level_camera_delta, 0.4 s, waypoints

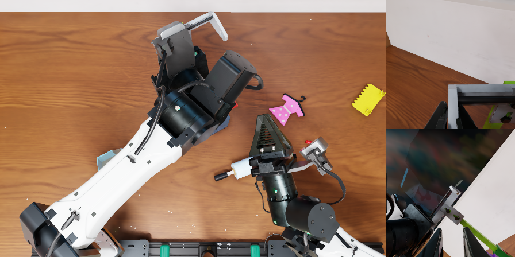R 132 570 215, -25 -36 90, 46 78 43, 15. L -60 534 349, -48 26 84, 87 -1 50, 6. Camera 909, 0 94 33, 100 0 0

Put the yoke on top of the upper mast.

R500500500500500500499 L501511499498500501494
